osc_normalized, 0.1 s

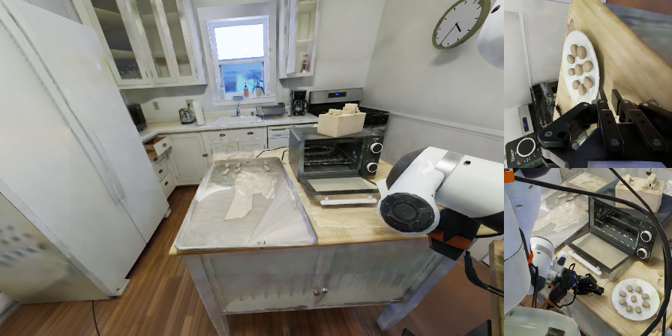R 289 -135 37, -2 -85 -53, 2 52 -85, 15. Camera 298 483 428, 71 -53 -47, -63 -78 -7

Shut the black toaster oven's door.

[0.052, 0.068, 0.017, -0.012, -0.002, 0.088, 0.65]
